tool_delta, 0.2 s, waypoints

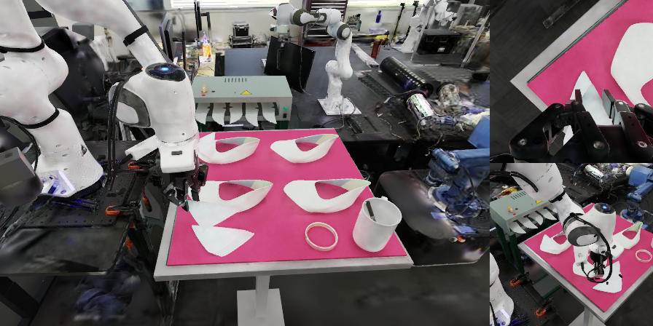R -144 516 478, 0 100 -1, 60 0 80, 33. Camera 632, 0 63 78, 100 0 0

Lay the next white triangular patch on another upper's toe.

R467565501499501529467
